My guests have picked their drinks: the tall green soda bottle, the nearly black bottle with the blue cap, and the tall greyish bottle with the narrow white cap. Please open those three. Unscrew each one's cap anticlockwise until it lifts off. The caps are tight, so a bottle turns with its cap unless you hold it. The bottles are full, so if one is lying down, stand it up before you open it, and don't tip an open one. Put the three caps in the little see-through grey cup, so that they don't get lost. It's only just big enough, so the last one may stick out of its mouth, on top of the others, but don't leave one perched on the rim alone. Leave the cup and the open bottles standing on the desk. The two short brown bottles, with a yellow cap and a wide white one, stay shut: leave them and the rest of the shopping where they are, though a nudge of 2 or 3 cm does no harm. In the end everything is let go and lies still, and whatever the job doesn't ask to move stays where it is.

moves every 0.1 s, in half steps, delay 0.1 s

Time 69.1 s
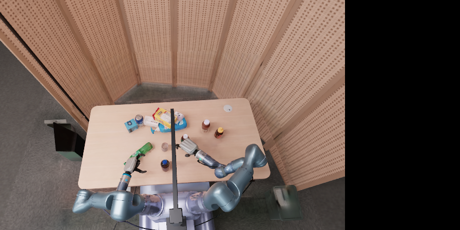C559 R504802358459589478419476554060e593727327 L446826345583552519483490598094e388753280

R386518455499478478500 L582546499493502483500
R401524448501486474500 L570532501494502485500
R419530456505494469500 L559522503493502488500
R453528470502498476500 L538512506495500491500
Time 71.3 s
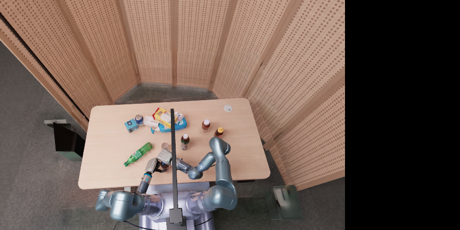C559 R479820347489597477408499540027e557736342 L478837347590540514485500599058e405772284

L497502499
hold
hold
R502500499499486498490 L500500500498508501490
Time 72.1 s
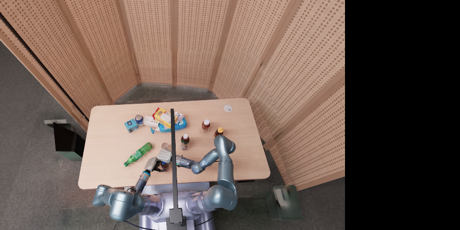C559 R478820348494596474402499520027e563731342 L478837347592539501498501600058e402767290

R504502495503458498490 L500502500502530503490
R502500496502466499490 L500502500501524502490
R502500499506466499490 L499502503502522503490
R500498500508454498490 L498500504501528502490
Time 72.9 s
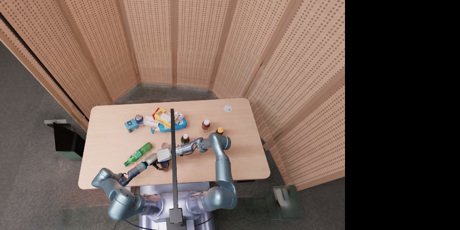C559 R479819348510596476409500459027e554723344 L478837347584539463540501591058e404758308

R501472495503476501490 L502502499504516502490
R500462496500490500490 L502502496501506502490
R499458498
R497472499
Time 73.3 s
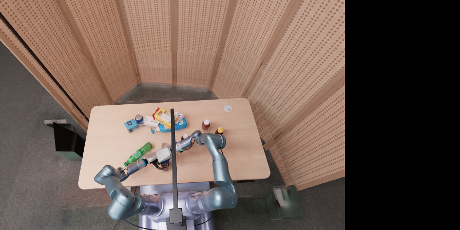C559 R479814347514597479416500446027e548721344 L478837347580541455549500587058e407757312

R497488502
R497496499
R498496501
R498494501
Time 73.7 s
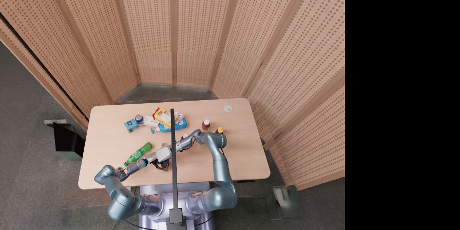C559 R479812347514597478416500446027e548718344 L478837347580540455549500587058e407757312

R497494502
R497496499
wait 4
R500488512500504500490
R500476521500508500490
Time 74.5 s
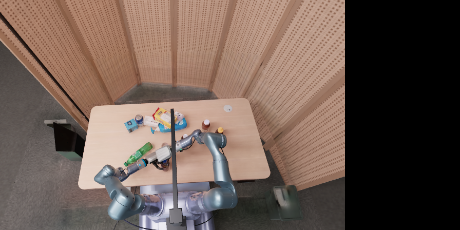C559 R479811347514597478416500446027e549718344 L478837347580541455549500587058e407757312

R500480560500526500490
R498490593500542500490
R499518614500554500490
R495540611500560500490
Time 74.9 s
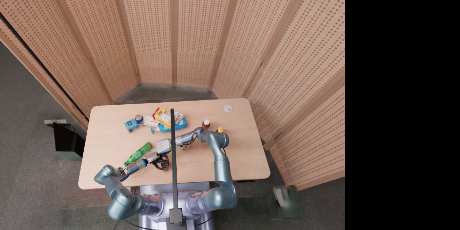C559 R479808358510597477408500461027e551716344 L478837347580541455549500587058e407757312

R494570594499560498490
R491584584497558499490
R492590558496550500490
R495584540497544499490
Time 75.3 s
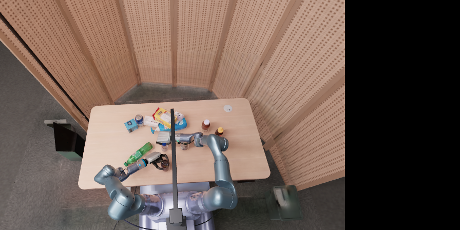C559 R476822381499597476400500505027e553729344 L478837347580541455549500587058e407757312

R497562515496530500490
R500542504494522501490
R499518503498510501490
R501508497
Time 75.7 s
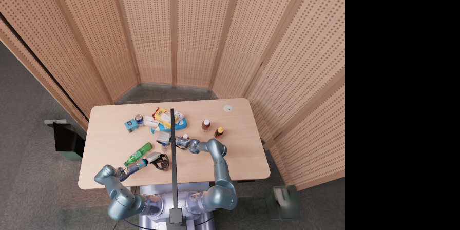C559 R476833385494597476403500523027e554741342 L478837347580541455549500587058e407757312

hold
hold
R501512502 L500500500500500500539
R501522502 L500500500500500500539
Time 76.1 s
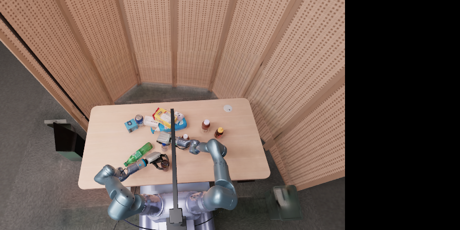C559 R475833385494597475403500525027e554742341 L478837347579541455549500587059e407757312

R501524497 L500500500500500500526
R500520496 L501494506501498497506
R499512498500500500521 L501494506
R501506497500500500521 L500494504
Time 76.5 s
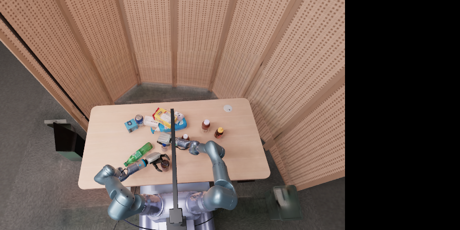C559 R476837385494597475403500525027e552745340 L478837347579541454550501587085e407757312

R499502498500500500516 L502496503
R500502500500500500505
hold
hold
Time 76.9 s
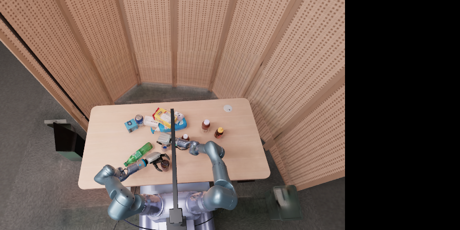C559 R476837385493597475403500525035e552746340 L478837347579541455549500587085e407757312

hold
R501488497 L484496509
R501476497 L469492518
R507446505493504504540 L451486528503502505500
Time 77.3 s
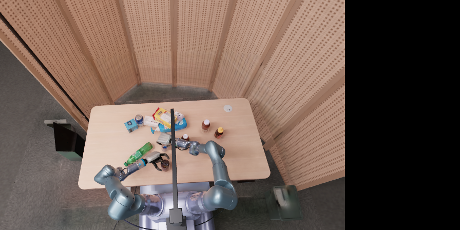C559 R475836384494597475403500524035e553743341 L476836348580539455549500587085e407756312

R518424508487506505540 L446478534507502508500
R529412514482510508535 L458460543517500522467
R536414510474512510519 L473446545524498534467
R541420511471512510511 L491430544525496536485
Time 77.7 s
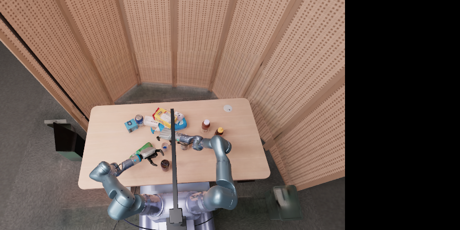C559 R478823384488593466404498529078e558733343 L468832354576549458550498587074e403750314

R542420513474510510500 L494432542526494538500
R548424512470514512500 L507434535522496534500
R557426511467518514500 L510438533521498532500
R571440515470522515500 L526436533517502534500
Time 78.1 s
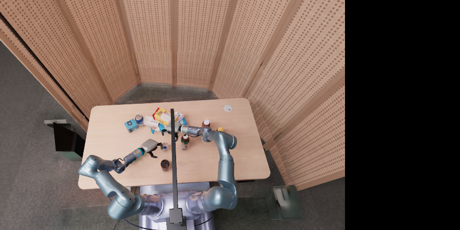C559 R488805386471577443410497543086e561717343 L468818364557578474549493587056e397728317

R578452515471526514500 L542432533514506536500
R592480516472534511500 L572428533506516534500
R598498518475538512500 L587432531498522533500
R598522518476542514500 L601438532495530531500
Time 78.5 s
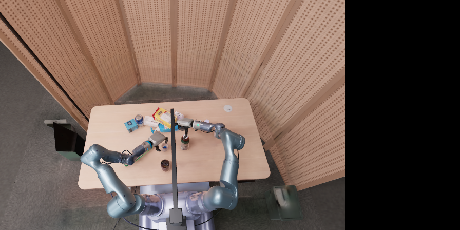C559 R504797389451560437421499561086e569712340 L477805371533592477557500582056e407712324

R594534520478544515500 L607448529491534528500
R575552514482540517500 L605460539499540522500
R558562513485538518500 L609468546509544516500
R536576510487534521500 L591494547518546508500
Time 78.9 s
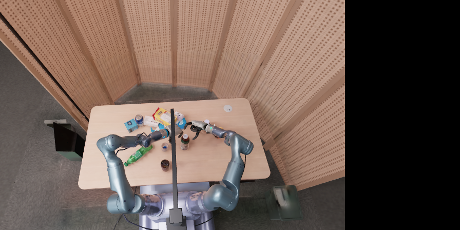C559 R521805392428545447442502581086e579720337 L499795379510595471574512566056e426701331

R528586512491532524500 L577508546525548499500
R519580505493524520500 L545526534520540495500
R516564504494520517500 L532532519517534493500
R508540507497512511500 L520528502508522493500
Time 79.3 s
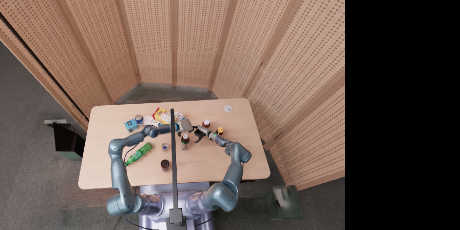C559 R527821394413530461459500591086e582739334 L512795389501599490592504540056e425724334

R505528501499506505500 L512522493501512495500
R503510501 L504510495502506499500
R503506498 L501506495
R500500500
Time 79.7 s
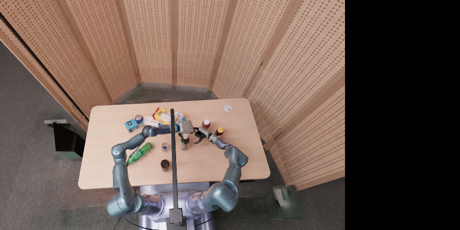C559 R528825395410526465463500593086e581747332 L514799389503600492595500532056e425736333

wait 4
R485502495 L500514500
R470506487 L499526503
R455506482 L501538502
R449504483 L502542499
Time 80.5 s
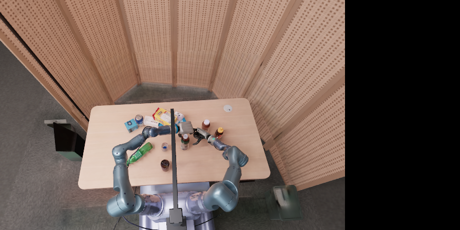C559 R524827393411527464463500593086e581746332 L513802390502600493595500532056e426738332

R455502486498502501487 L502536496497502499488
R467502491498502501487 L503526498499500498488
R485500497498502501460 L503510498498500497460
R495498499499500503460 L502504499499500498460
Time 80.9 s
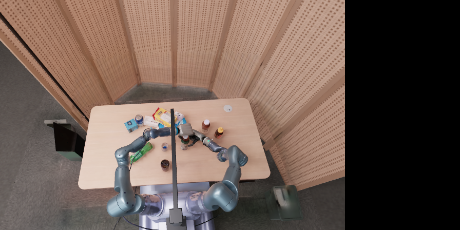C559 R516828390410527465463500593072e580746332 L513809390502600493595500531037e428744331

R498500501500500500460 L503498501499500498477
R498500501500500500460 L502498499500500500477
R497498499500500500460 L502498499500500500477
hold
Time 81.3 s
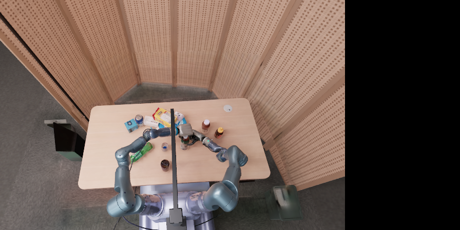C559 R516828390410527465464500593062e580746332 L513809390502600493595500531029e428744331

hold
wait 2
R500500500500510500490 L502498499500490500490
R499500498500520500490 L502498499500482500490
R499498498498530504490 L501498502503478501490
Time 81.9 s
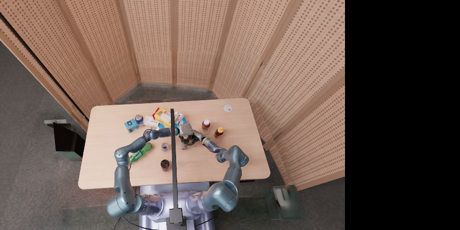C559 R516828390409528469467499594062e582746331 L513809390503600492593500536029e428741332

R501498497498534504490 L501498502503474501490
R501500497496536505490 L501498502504472502490
R498500497497538506490 L500498500504472502490
R495498496499544505490 L499498498504466502490
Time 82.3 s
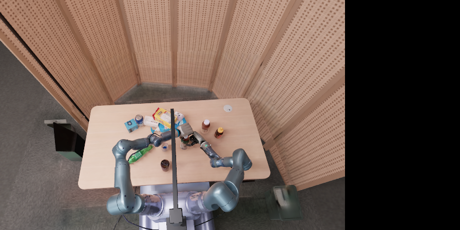C559 R516828390405529490489499599061e585749327 L514809390505600492584500555029e434724336

R498500497498548504490 L501498497501460502490
R500500496498552504490 L503496498501456502490
R501498497499554503490 L505496497500454500490
R501498497499550503490 L505494497502458499490
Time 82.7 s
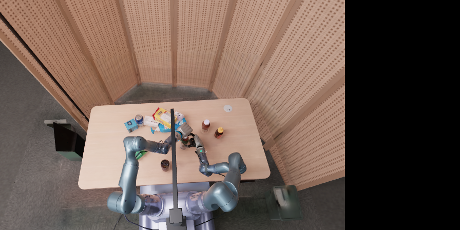C559 R516828389406528522523500597061e580758325 L513808390506600494563501577029e453712335

R501498497499544503490 L503496498501462502490
R500498500501528502490 L502484496501478502490
R501498502502514499490 L504468495500490500490
L502464499
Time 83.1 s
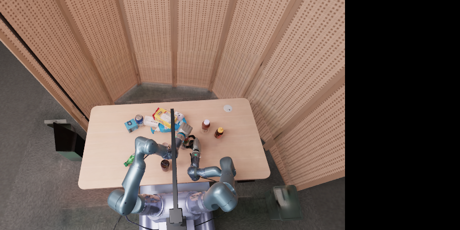C559 R516828388414526544546501589060e570767322 L513806390507600496546500589029e465709332

Re494490513 L504464500
R503498501e498488513 L500476504
L502488503
R503498501
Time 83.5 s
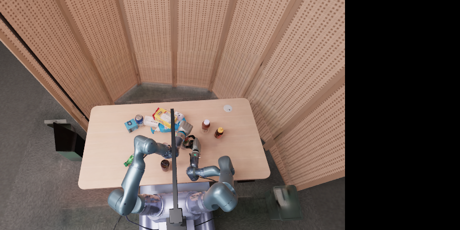C559 R515828388415527546547500588060e568767323 L514800389507600496544501590029e465703330

hold
hold
hold
hold
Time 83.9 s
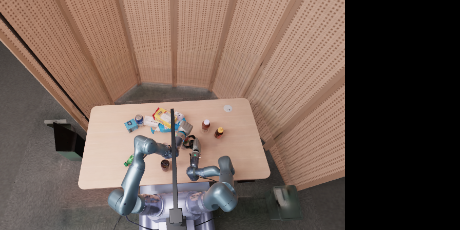C559 R516828388415527546548500588060e568767323 L514800389507600496544501590029e465703330

L489490502
L477480500
L437496499502492499490
L403518496502486499490
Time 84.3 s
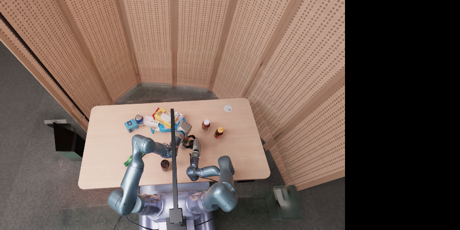C559 R516828388415527546548500588060e568767323 L510798389507600496544500590029e462702331

L388560493499482503490
L395582494501482502490
L406602485498488501490
L412612479497492502490
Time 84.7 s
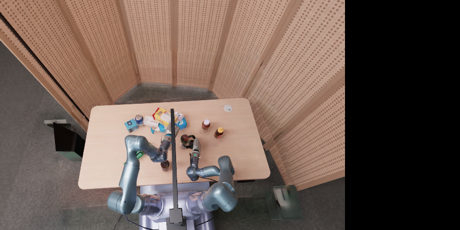C559 R516828388415527546548500588060e568767323 L493807389508600498534499594029e454707335

L426604483499492503490
L437598483499492503490
L465572488
L481550490498496501490
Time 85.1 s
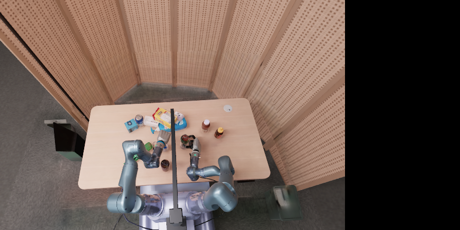C559 R516828388415527546548500588060e568767323 L477829386508600498528500596029e448726337

L495524496
L497512495
L499504498
hold
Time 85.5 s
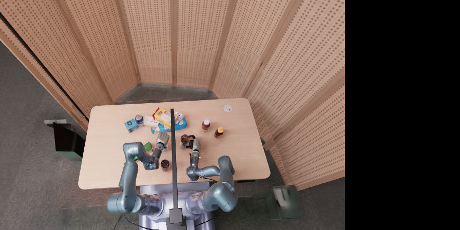C559 R516828388415527546548500588060e568767323 L476833385508600498527500596029e447731336

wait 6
R500500500500500500539 L499510498
R500500500500500500539 L501520497
R500500500500500500525 L500522496
R501506497498498501506 L501520497
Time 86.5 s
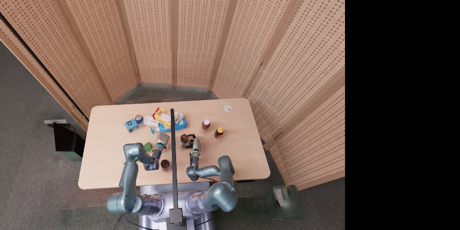C559 R516827389415526546548499588084e568767323 L475835385507600498527500596029e447733336

R501506497 L501512497500502500519
R502504499e498494508 L501506497500502500519
Re495494507 L500502500500500500515
hold
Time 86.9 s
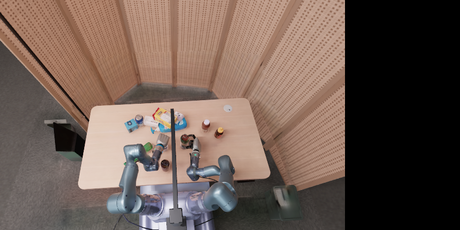C559 R516827389415526546547500588085e568766324 L475837384507600498528500596033e447735335

hold
hold
hold
R516496491 L502480499
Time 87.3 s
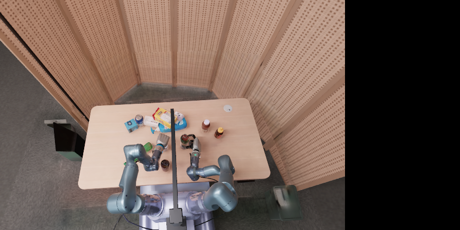C559 R516827389415526546547500588085e569766324 L475838384507600498527500596034e447735335

R529492483 L502462499
R552488475 L479448496503494498517
R564482468 L456448488505486497517
R555486475 L418464469504474495511
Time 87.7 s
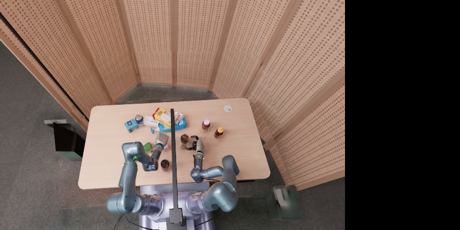C559 R523825384415526545547500588085e575764323 L473831382508600498525500597044e445731336

R537490484 L392476456508466493505
R513496490 L375492447506460494500
R506498499 L375500447503458494500
L375508447500456493500
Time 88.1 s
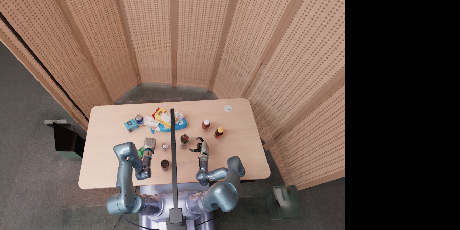C559 R529824381415527545547500588085e581762321 L456827374512599503505496600048e436732336

L373514448500454493500
L377520446499454491500
L377522442499456491500
L380526440502458492500
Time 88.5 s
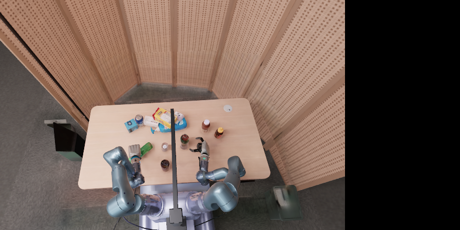C559 R529824382415527545547500588085e581762321 L429831362519598509469497595048e421739330

L381530437503460494500
L396534444503460494500
L409538453503458494500
L448530474501468495500
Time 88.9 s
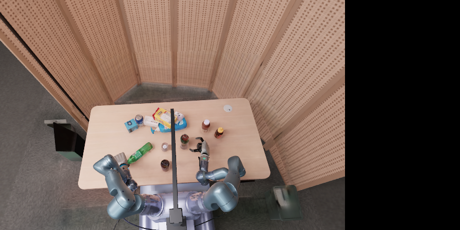C559 R529824382415526545547500588085e581762321 L407837350521596517443498582048e409745322

L481524488500480496500
L501512502502490496500
L500504500
hold
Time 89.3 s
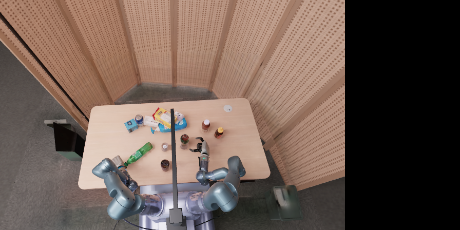C559 R529824382415526546547500588085e581762321 L403841348521596520433499574048e407749318

hold
hold
L504512502
L506524503
L514538504
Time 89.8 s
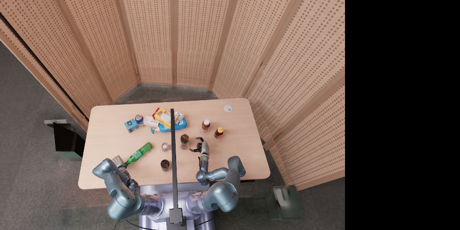C559 R529824382415526546547500588085e581762321 L402842348520596521433498574048e407749318

L515544505
L512536505499502498491
L508526502499502498491
L504512502498500501460
